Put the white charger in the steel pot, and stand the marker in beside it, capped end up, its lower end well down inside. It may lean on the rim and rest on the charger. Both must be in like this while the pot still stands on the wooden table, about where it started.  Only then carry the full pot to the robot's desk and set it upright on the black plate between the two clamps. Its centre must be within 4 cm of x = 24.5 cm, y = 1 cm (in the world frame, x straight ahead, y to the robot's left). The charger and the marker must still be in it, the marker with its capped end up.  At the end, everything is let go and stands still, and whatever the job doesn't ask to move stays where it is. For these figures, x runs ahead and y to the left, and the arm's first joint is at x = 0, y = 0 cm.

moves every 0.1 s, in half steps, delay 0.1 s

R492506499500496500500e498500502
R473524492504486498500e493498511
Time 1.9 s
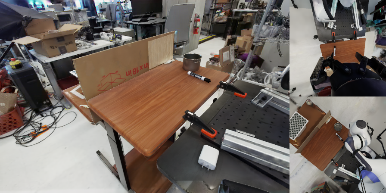C534 R580504387484597479427475437087e631403293

R440550483508472497500e482498522
R407582468512454495500e469496533
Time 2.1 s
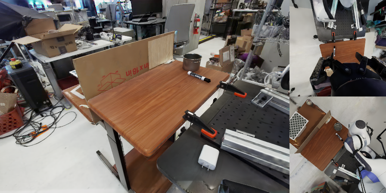C534 R577505386485597480430475433087e630403294

R377612449515438493500e454496544
R361636424517422492500e440496550
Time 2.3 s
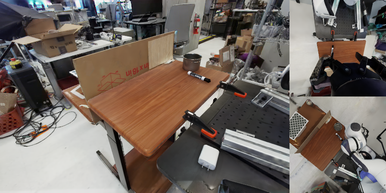C534 R568512383489598481439478424087e627403296

R354654399521408492500e426498551
R362662370522398494500e416502546
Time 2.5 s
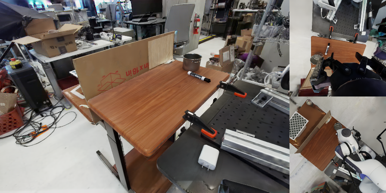C534 R556523375494598483457483411087e622403300

R375664343522390496500e409504536
R396660321520384498500e404508525
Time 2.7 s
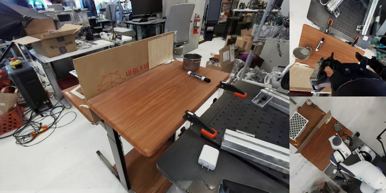C534 R545536363500599488483488402087e616403303

R420650306518382502500e403512513
R448638300514382505500e406514500
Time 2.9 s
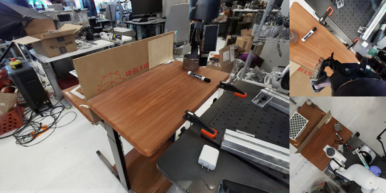C534 R537548347503600493513492401087e608403304

R476622303513388507500e411516490
R499606315509394507500e418518483
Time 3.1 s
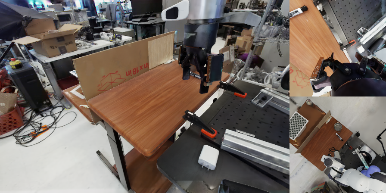C534 R534558331504600497542495409087e601405303

R517586334505406508500e430518476
R525566359503418508500e441516473
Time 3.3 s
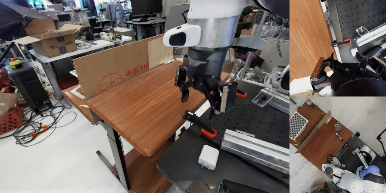C534 R535566316503600499563497423087e595406302

R527548395503436506500e456514476
R521530438503456506500e472510484
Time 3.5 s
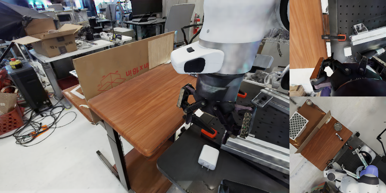C534 R537570305502600499577498436087e591407300

R510514473500474504500e485504493
R502504496500486504500
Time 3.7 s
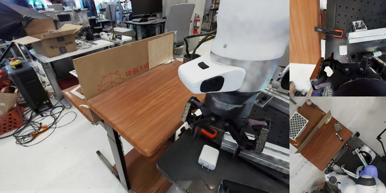C534 R539572301502600500582498442087e589408299

R496498504500492504500
R496496504
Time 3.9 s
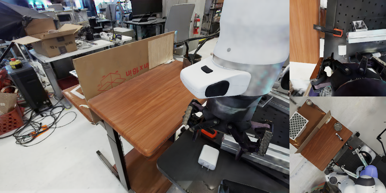C534 R539572301502600500583498444087e589408299

R496498504
R496498504
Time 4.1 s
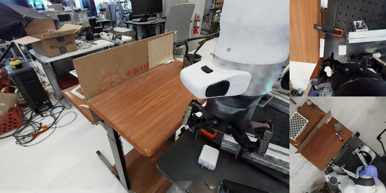C534 R539572301501600500583499444087e589408299

R498498504
R500498504
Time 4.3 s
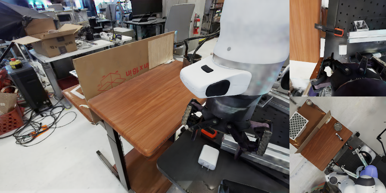C534 R538572302501600500583499445087e589408299

hold
hold
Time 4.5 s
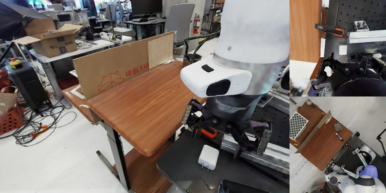C534 R538572302500600500584500445087e589408299

hold
hold
